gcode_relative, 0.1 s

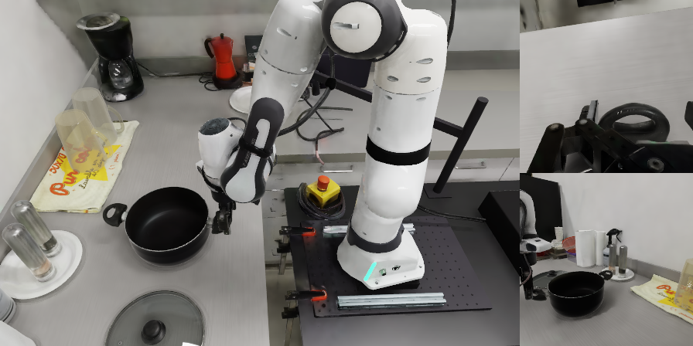R 358 -120 111, -5 2 -100, 15 99 1, 88. Camera 299 528 929, -3 -72 -70, -100 4 0

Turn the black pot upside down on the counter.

G91 G1 X5.5 Y-0.6 Z-2.7 A0.0 B0.0 C0.0 S87.3
